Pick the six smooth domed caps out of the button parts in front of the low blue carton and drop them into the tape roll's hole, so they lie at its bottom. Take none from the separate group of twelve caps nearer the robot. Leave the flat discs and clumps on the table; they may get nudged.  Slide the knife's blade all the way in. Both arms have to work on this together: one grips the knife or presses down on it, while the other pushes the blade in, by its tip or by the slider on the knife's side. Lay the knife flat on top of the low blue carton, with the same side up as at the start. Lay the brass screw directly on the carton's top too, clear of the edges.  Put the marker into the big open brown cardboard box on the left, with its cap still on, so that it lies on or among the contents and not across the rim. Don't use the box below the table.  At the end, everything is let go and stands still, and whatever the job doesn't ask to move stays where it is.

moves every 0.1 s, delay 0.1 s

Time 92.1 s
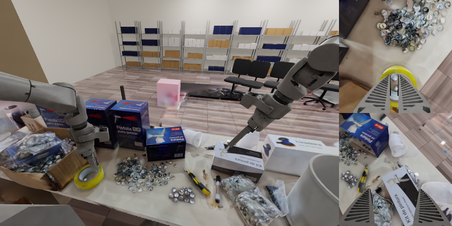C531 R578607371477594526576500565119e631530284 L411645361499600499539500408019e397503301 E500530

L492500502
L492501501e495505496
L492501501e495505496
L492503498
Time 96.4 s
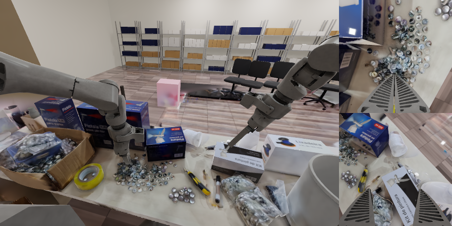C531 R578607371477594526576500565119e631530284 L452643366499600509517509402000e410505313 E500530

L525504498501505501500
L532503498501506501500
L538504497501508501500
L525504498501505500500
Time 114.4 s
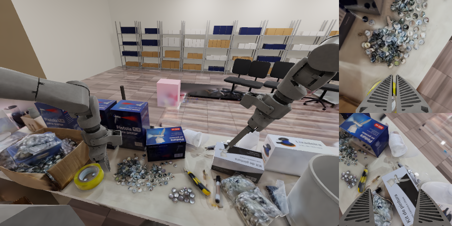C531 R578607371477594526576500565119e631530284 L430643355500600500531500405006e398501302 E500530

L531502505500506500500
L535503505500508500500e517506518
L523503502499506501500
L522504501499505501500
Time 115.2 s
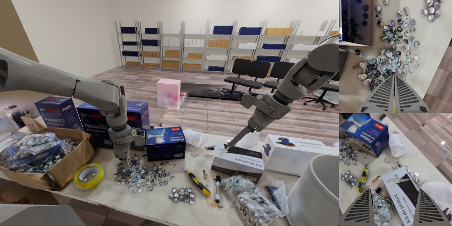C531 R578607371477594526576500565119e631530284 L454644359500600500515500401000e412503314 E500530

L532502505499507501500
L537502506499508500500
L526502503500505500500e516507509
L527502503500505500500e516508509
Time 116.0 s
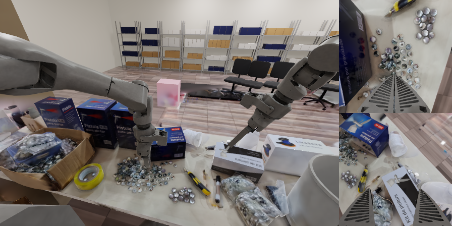C531 R578607371477594526576500565119e631530284 L477645363499600499500499400000e428506323 E500530

L525503507500505500500
L525504507501505500500
L521503506501504500500
L517503505500503500500
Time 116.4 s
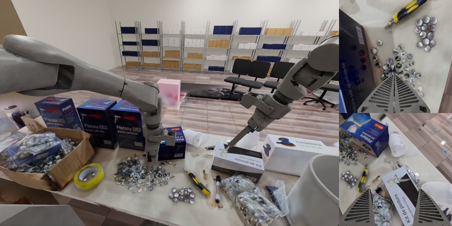C531 R578607371477594526576500565119e631530284 L485646365499600499495499400000e435508325 E500530

L511502503
L509502504
L508503505
L508504505
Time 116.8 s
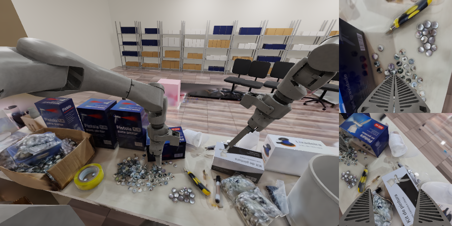C531 R578607371477594526576500565119e631530284 L489647366499600499494499400000e440509326 E500530

L507504504
L507503504
L507503504
L506502504
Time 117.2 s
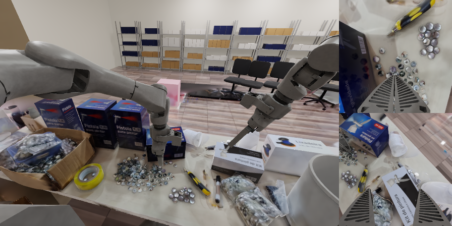C531 R578607371477594526576500565119e631530284 L491648367499600499494499400000e442510327 E500530

L504501502
L503500502
L502500502
L502500502
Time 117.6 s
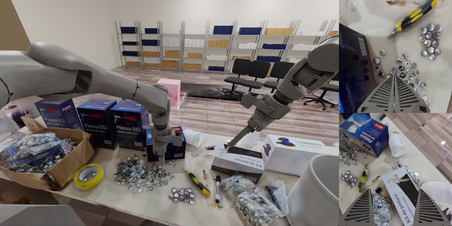C531 R578607371477594526576500565119e631530284 L492649368499600499494499400000e443511327 E500530

L502500501
L502500501
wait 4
L501510501
L503521500
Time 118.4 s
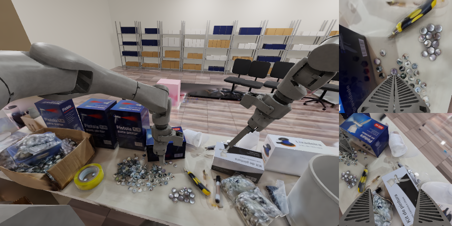C531 R578607371477594526576500565119e631530284 L493649368499600499493499400000e444512327 E500530

L503522499
L501519499
L500512501
L499508500
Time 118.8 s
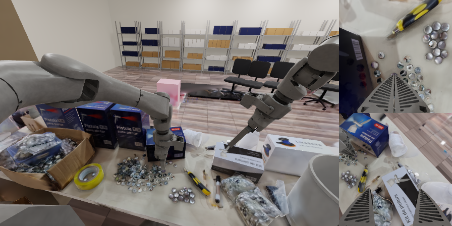C531 R578607371477594526576500565119e631530284 L494656368499600499493499400000e446516328 E500530

L499505501
L499504501
L499503501
L498503501
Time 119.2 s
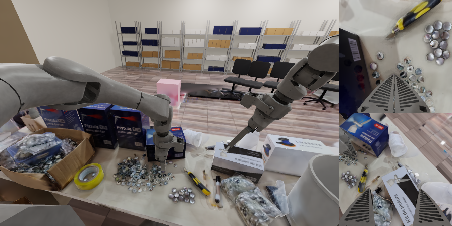C531 R578607371477594526576500565119e631530284 L494658368499600499493499400000e447518328 E500530

L498503501
L498502501
L505502503
L512502505
L517502503
L518502500
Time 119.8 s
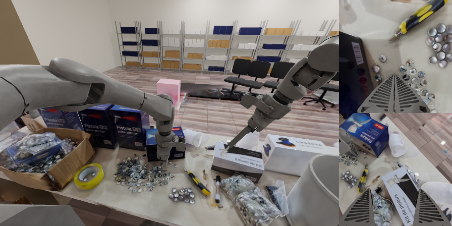C531 R578607371477594526576500565119e631530284 L497658370499600500493500400000e450518328 E500530

L518502497
L518502496
L517502493
L516502491
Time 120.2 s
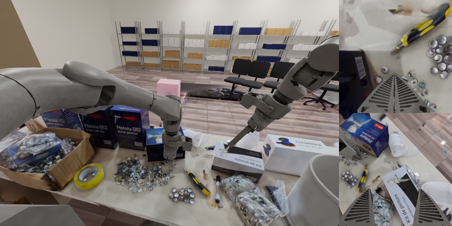C531 R578607371477594526576500565119e631530284 L505658370499600500493500400000e456520328 E500530

L509502492
L508502492
L508502491
L508502491
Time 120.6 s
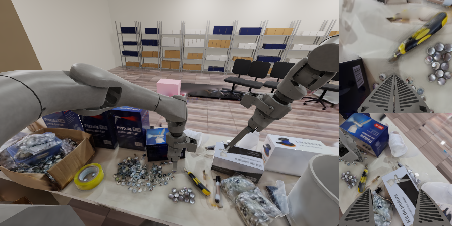C531 R578607371477594526576500565119e631530284 L510658368499600500492500400000e459520327 E500530

L503497494
L500492495
L497492499500500500529
L495494503500499500529
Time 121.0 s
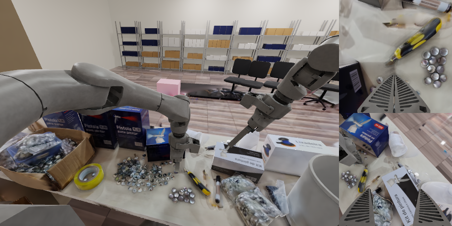C531 R578607371477594526576500565119e631530284 L511656366500600500492500400011e460520327 E500530

L495497503500499501517
L497499501
Le497503501
L498499500e496503501
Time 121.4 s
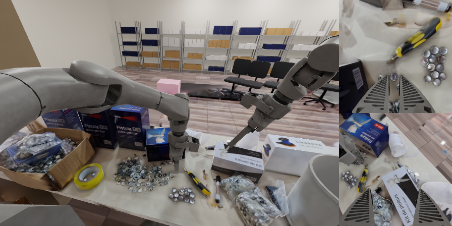C531 R578607371477594526576500565119e631530284 L511655367499600500492500400027e459519327 E500530

L496501499
L496501500
L498500500
hold
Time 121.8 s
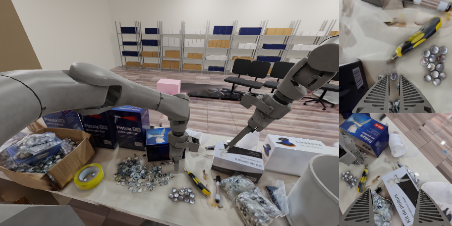C531 R578607371477594526576500565119e631530284 L510656367499600500492500400027e459520327 E500530

hold
hold
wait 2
L500503500
L500506500
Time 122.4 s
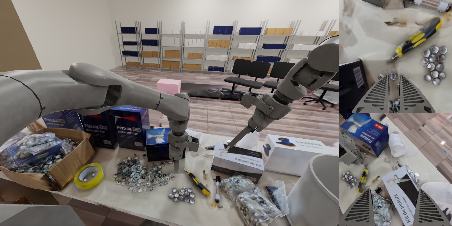C531 R578607371477594526576500565119e631530284 L510656366499600500493500400027e458520327 E500530

L500506501
L501506502
L502505502
L502504502
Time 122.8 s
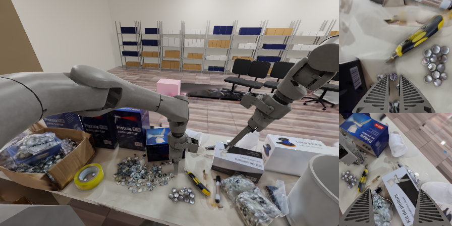C531 R578607371477594526576500565119e631530284 L510658366499600499494499400027e459521327 E500530

L501503502
L501503502
L501503502
L501502502
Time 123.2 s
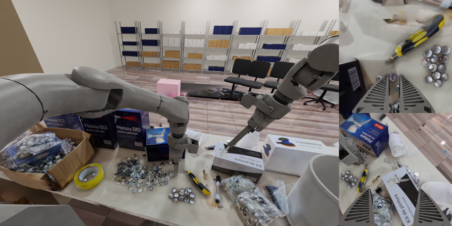C531 R578607371477594526576500565119e631530284 L510658366499600499493499400027e459522327 E500530

L501501502
L501501502
L501501502
L501501502
L501501502
L501501502
L502501502
L502501501
L501501501
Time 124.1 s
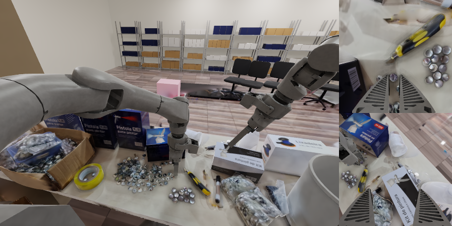C531 R578607371477594526576500565119e631530284 L510659366498600499493499400027e459522327 E500530

L501501502
L501501501
hold
L501501501
L501501501500500499495
L501501501500500499495
L501501501500500500492
L501500499500500500492
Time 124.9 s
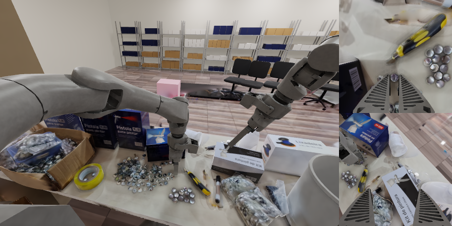C531 R578607371477594526576500565119e631530284 L510659367499600500493500400020e459522327 E500530

L501500499500500500492
L501500499499500500492
L501500499499500500495
L500500499500500500506
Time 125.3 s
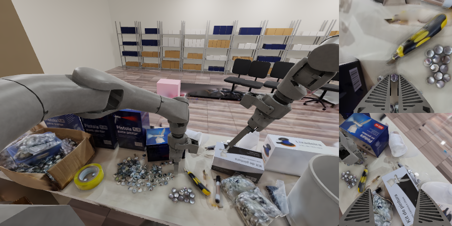C531 R578607371477594526576500565119e631530284 L510659367499600500493500400019e459522327 E500530

hold
hold
hold
hold
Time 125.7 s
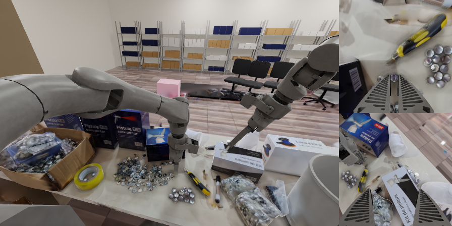C531 R578607371477594526576500565119e631530284 L510659367499600500493500400019e459522327 E500530

L500489499
L500479499
L483469501
L467465500
L460473502500497500500
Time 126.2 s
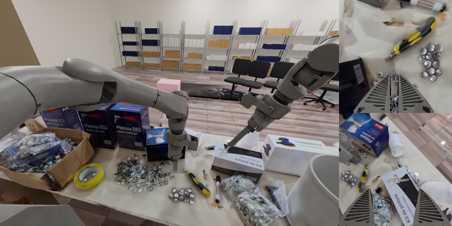C531 R578607371477594526576500565119e631530284 L507651365499600500492500400019e454517327 E500530

L460484502500496500500
L460490501500495500500
L460493500500494500500
L460496500500493500500
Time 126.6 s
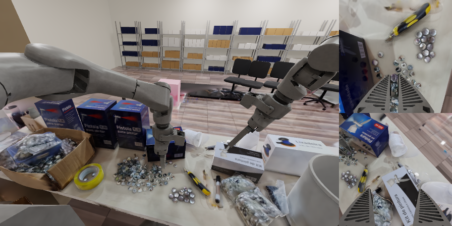C531 R578607371477594526576500565119e631530284 L493645365499600500496499400019e440511326 E500530

L460498500500493500500
L475498501500495500500
L475497500500495500500
L468498499500494500500
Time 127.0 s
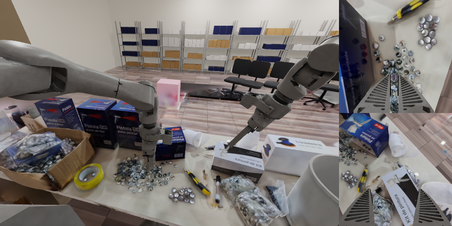C531 R578607371477594526576500565119e631530284 L480645364499600500503500400019e429509324 E500530

L461498499500493500500
L476498500500496500500
L476497501500496500500
L469497501500495500500
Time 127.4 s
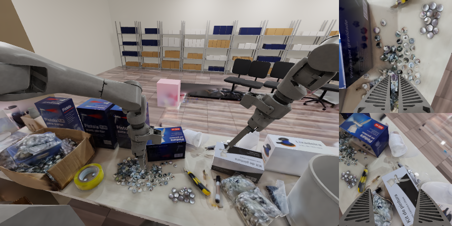C531 R578607371477594526576500565119e631530284 L468645363499600499509499400019e421508320 E500530

L462497501501494500500
L478497502501496500500
L477497503501496500500
L468498502501495500500
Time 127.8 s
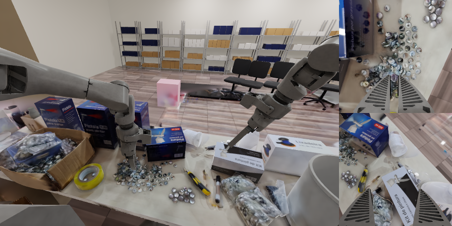C531 R578607371477594526576500565119e631530284 L457645362499600499515499401019e413507316 E500530

L462498501500494500500
L478497502500496500500
L478497502501496500500
L468497501501495500500
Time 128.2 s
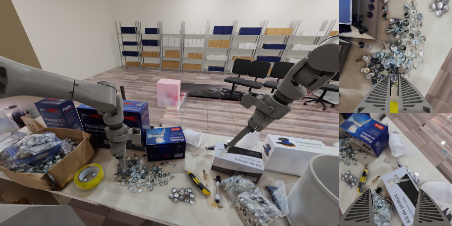C531 R578607371477594526576500565119e631530284 L446645361499600499521499402019e407506312 E500530

L462497501500494499500
L478497502501496499500
L477497503501496500500
L468497501500495500500
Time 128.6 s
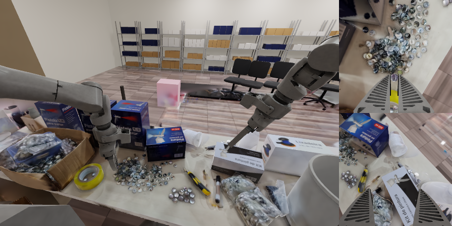C531 R578607371477594526576500565119e631530284 L435645361499600499527499404019e401506307 E500530

L462497501501493500500
L477497503501496500500
L477498502500496500500
L468498501500495500500e486505485
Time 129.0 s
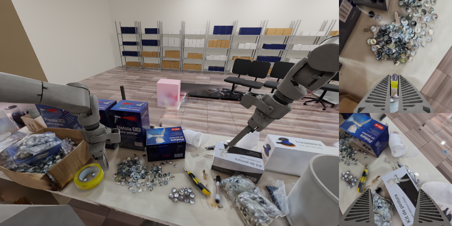C531 R578607371477594526576500565119e631530284 L424644360499600499533499406019e397506302 E500530

L462498500501494500500e484505481
L476501497500496499500
L480501500
L478501502
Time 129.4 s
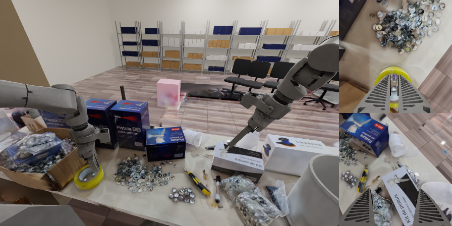C531 R578607371477594526576500565119e631530284 L413645359500600499538499407019e393507297 E500530

L477502501500498500500
L481501501
L484501501
L490500501
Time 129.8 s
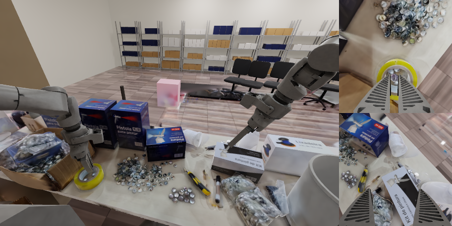C531 R578607371477594526576500565119e631530284 L405646359500600499539499408019e391508295 E500530

L491500501
L491500501
L491500501
L492500501
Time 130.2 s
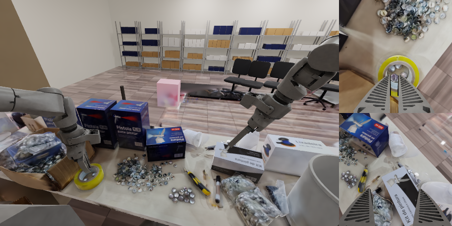C531 R578607371477594526576500565119e631530284 L402646359500600499539499408019e390509294 E500530

L492500501
L492500501
L493500501
L496500500
